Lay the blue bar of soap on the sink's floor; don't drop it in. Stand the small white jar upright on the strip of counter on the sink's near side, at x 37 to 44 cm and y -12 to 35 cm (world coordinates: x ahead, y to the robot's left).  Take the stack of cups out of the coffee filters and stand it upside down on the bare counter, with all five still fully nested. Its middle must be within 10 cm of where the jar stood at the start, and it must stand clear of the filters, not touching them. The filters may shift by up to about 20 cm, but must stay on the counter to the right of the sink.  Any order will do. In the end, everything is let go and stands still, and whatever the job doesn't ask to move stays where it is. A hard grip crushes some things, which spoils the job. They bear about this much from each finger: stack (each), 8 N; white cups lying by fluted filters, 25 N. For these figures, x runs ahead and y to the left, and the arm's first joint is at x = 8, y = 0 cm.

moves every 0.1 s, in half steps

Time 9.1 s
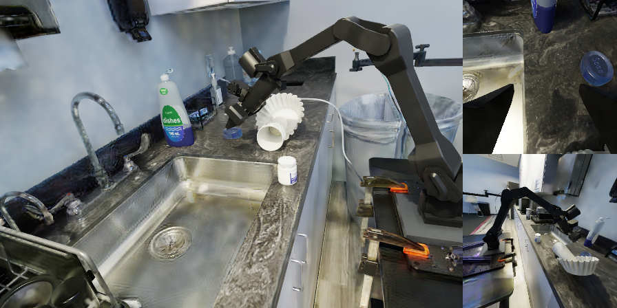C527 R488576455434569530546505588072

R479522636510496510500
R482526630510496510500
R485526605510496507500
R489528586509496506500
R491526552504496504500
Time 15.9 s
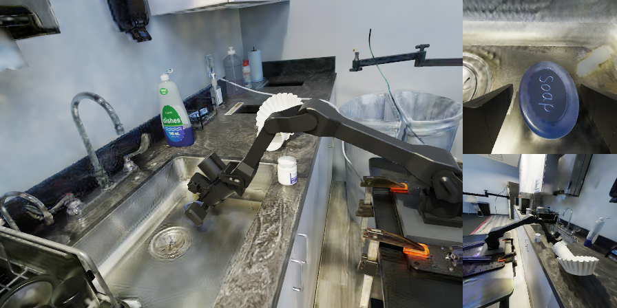C527 R447634422426562527535502594073

hold
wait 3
R503484497
R506466497
R514428494497504497500
R518400487494506497500
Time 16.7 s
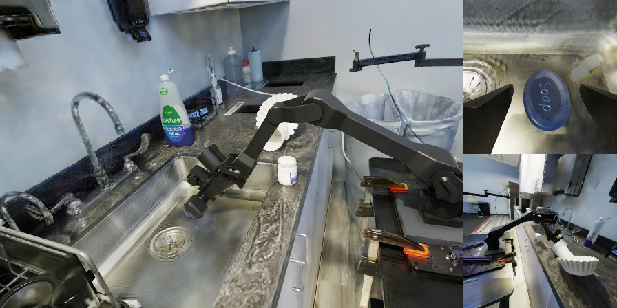C527 R449624422427563527536502593073

R534380483489518492500
R546374478481528488500
R568384491476544482504
R583398503473554479500
R594408533474558481508
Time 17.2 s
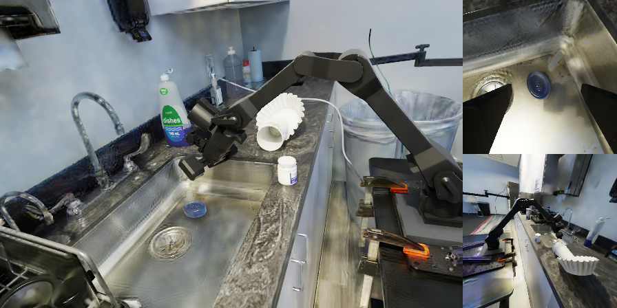C527 R463595420448577537566509575077

R597412552476558485505
R600420569477556489507
R600426575480554492500
R603436578480554495500
R606442581480556495500
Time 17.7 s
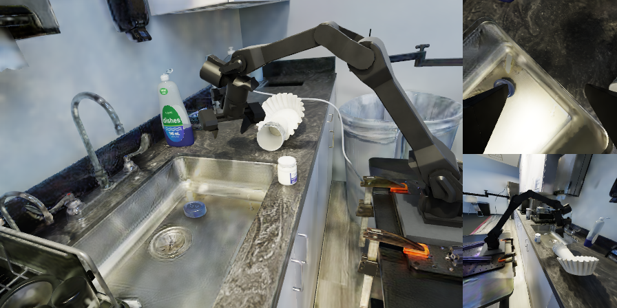C527 R488576437475588541594512533084

R613454579479560496500
R617466575480562497500
R615488565482562499500
R610496559484560499500
R591512547487550499500
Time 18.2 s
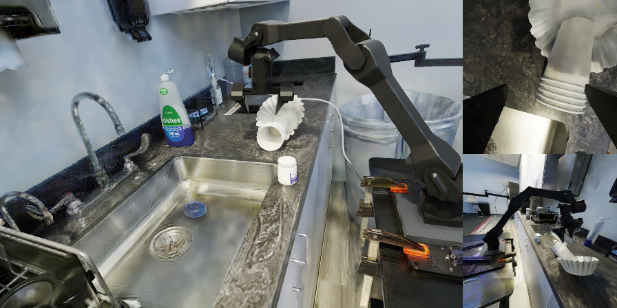C527 R516571454497594534597510479084

R574520539490540499500
R544526526493524499500
R523526517497514500500
R507514507
R503506503
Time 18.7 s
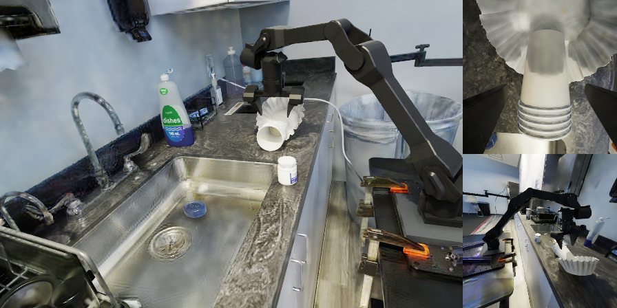C527 R524576459503595530593508464084

hold
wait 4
R500518506
R503536514
R506560523501502499500
R506574528
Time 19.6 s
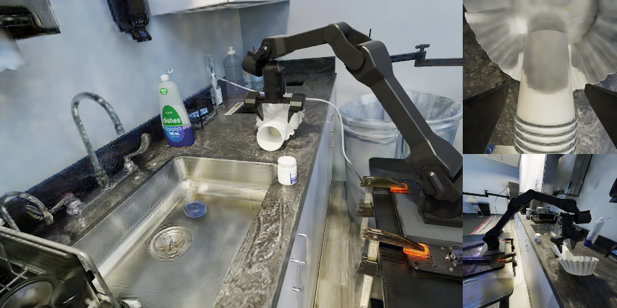C527 R525584462504595531592509462084

R505564521499502499500
R504544515
R502520507500502500495
R500508503500502500495
R500500500500500500495
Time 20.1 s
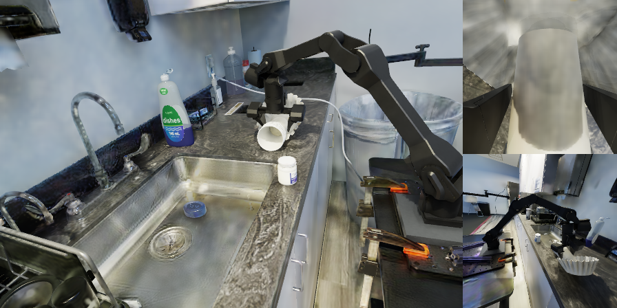C527 R527591464505595531592508461077

R500500500500500500495
R500500500500500500495
R500500500500500500496
hold
hold
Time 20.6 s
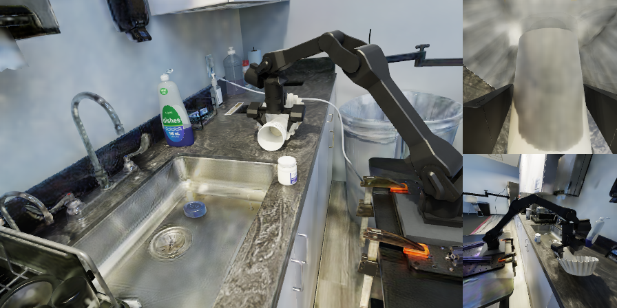C527 R527591464505595531592508461072

R500500500500500500508
R500500500
hold
hold
hold
R497484494504498501500
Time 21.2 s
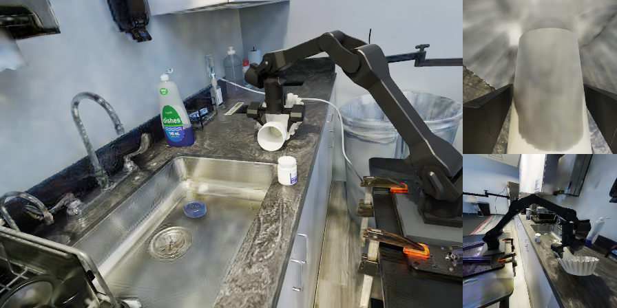C527 R527591464505595531592508461072

R494468489510494501500
R477442489520486503500
R463426492531480505500
R444430509538476507500
R430444526541474506500
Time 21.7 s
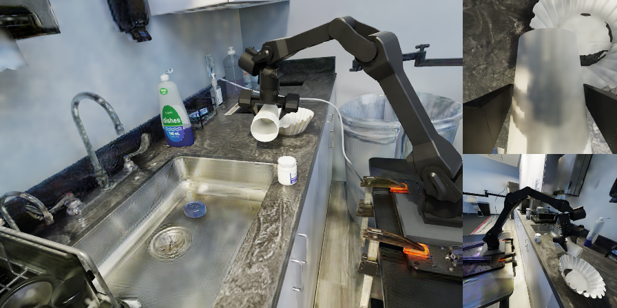C527 R517577464495586552596519479072

R417468551538476507500
R410484566534478505500
R409492573531480505500
R409494571531480505500
R422496561528484505500
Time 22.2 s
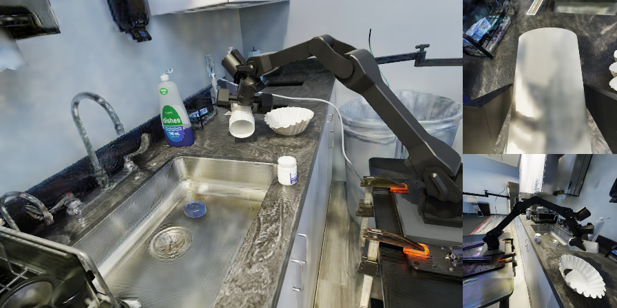C527 R495575481479567571597526504072

R433496552524486504500
R455496537517490503500
R468494525511494503500
R485498513507496501500
R493498504
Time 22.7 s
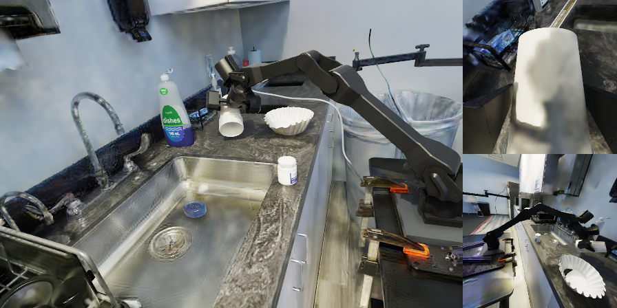C527 R486575488473558577595527514072

hold
hold
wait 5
R496498493507496501500
R493498487514490503500
R485496475530482504500
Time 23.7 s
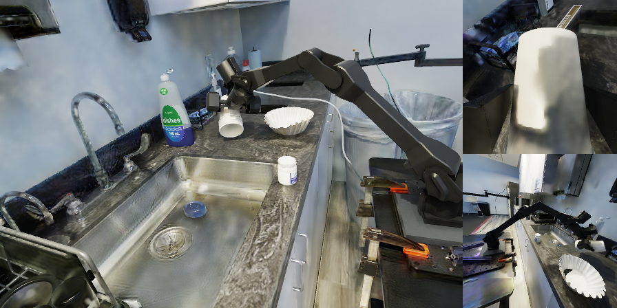C527 R485575487468552579594527520072

R483492466541474506500
R482494458548470508500
R485498455550470506500
R489500453550470506500
R494502452550468506500
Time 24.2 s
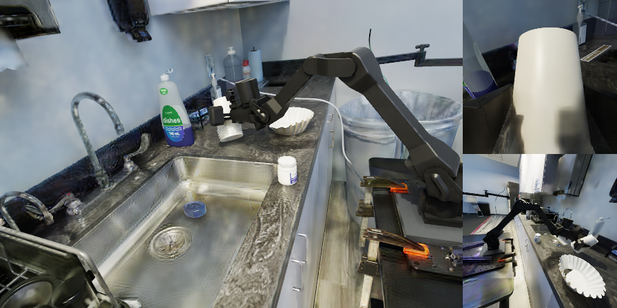C527 R481573476444516581582517554072

R495506453545470505500
R498508459541476506500
R500512466531480505500
R501512473525484502500
R511512477516490501500
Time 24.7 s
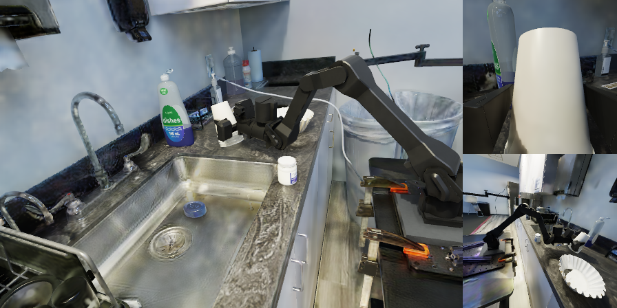C527 R480574468428490569569503572072

R519516474508494500500
R522518474
R522514480
R514510488
R506504497
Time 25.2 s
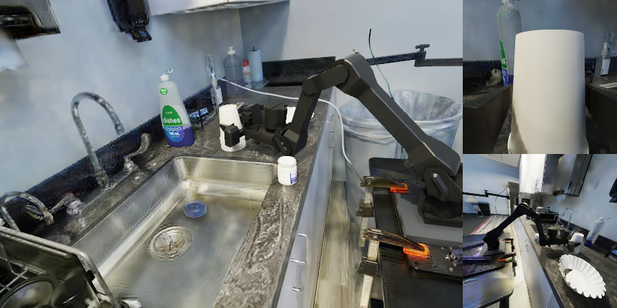C527 R484576463427488568568501573072

hold
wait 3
R500500500500500500514
R499500499500500500514
R500502500500500500508
hold
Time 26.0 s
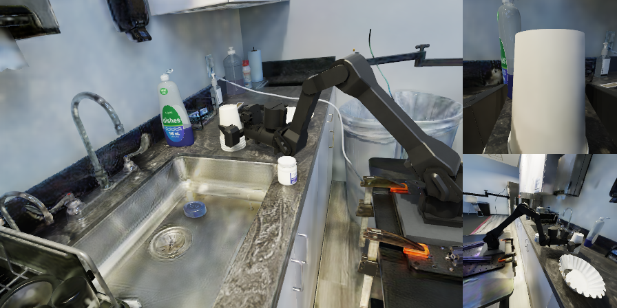C527 R484576463427488568568501573086

hold
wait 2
R514494486496500496500
R529488473493500493500
R547482457489502489500
R560474447486502486500
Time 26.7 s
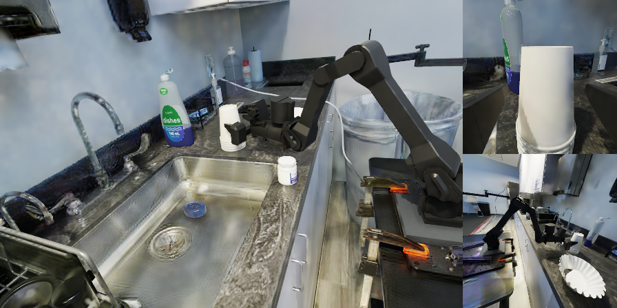C527 R491573456427496568568501573085

R550480454488500486500
R533488468493500490500
R514494486
R506498497
hold
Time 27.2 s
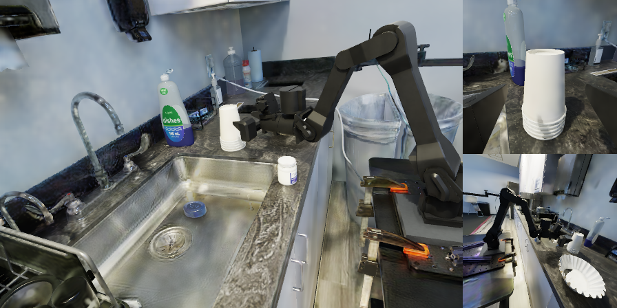C527 R497570451427504568568501573085

hold
hold
hold
hold
hold
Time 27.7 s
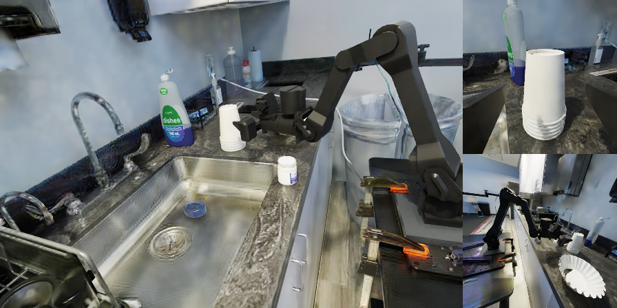C527 R497570451427504568568501573085

hold
hold
hold
hold
hold
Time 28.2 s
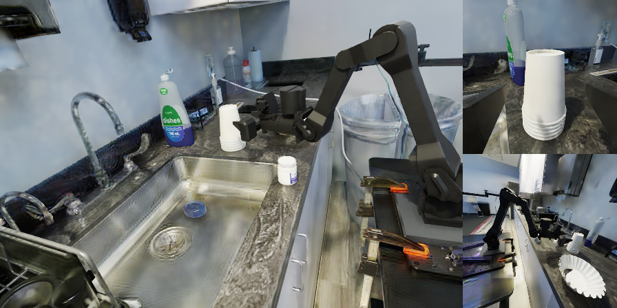C527 R497570451427504568568501573085

done
